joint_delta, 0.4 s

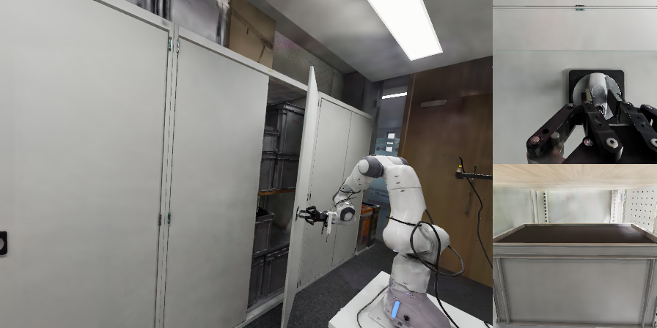R joints -23 20 -8 -133 99 90 -62, 571 -37 450, 62 79 0, 0 0 100, 28. Camera -156 972 854, 81 -58 -8, -57 -82 9

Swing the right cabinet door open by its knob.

R387499398481296363464472
